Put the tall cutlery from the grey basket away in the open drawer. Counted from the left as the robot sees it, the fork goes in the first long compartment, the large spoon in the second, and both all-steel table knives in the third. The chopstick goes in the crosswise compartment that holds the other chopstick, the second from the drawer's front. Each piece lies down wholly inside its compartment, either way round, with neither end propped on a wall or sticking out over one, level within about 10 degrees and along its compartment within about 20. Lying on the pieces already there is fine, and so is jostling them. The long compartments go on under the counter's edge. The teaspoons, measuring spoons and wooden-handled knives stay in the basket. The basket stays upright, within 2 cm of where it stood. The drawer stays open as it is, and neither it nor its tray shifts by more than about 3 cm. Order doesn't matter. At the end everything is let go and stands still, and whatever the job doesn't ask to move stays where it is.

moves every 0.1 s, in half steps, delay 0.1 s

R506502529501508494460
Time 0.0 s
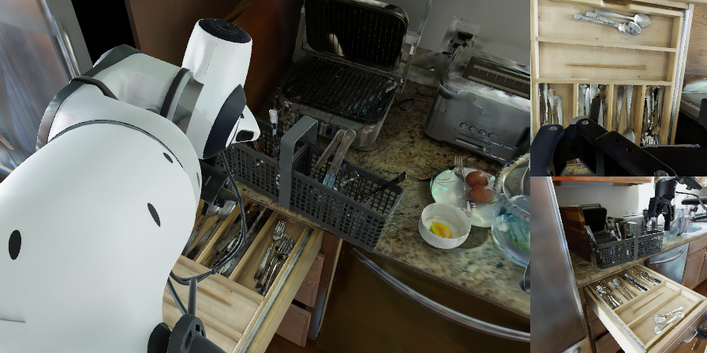C549 R466657372472596496412476540087e476560261

R512504559500516487460
R515506576500518482460
R511504552499512488466
R511502545501512489476
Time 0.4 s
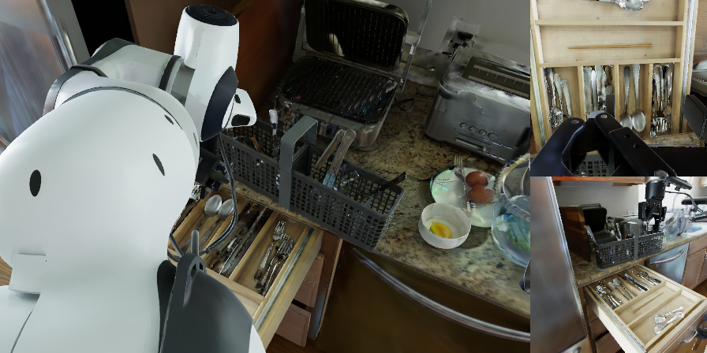C549 R468658385481598499415484550055e476559270

R513502555500516487485
R514506573500518482495
R510506554499512488500
R512500548502514487500
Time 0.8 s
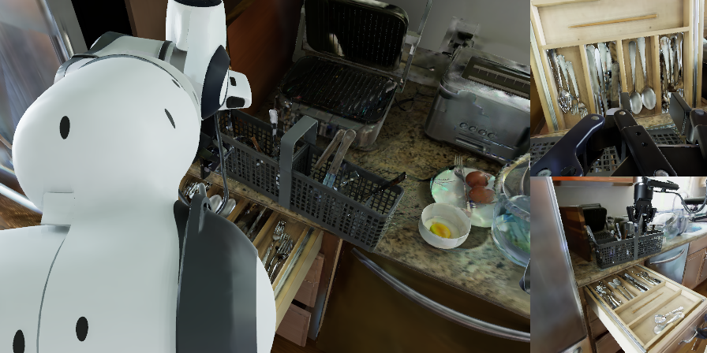C549 R470659396490600500420492559040e477560280

R515498556503520484500
R513504562504518482500
R513510557507522481500
R519504553510528478500
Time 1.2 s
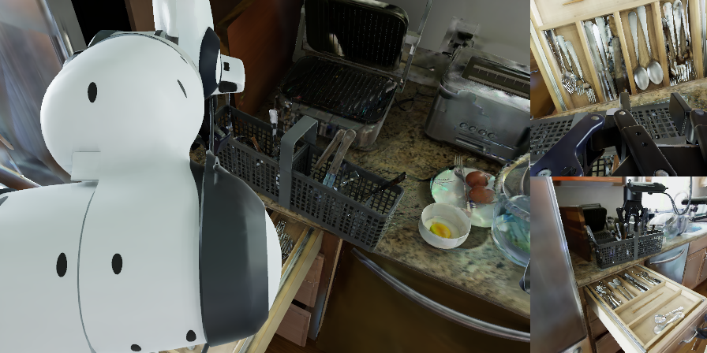C549 R474659408503600504429499571040e478562288

R515500547512528475500
R514504545514528476500
R513504533516528476500
R510502525516526476500
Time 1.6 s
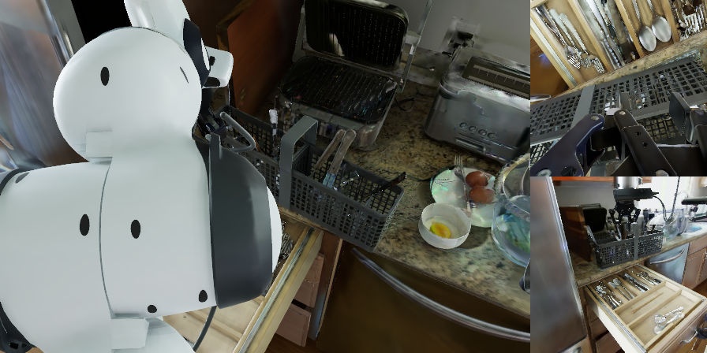C549 R477660416522597512447502584040e478563294

R511502519518526477500
R512502517518526476500
R511502510518526476500
R508502506520526476500
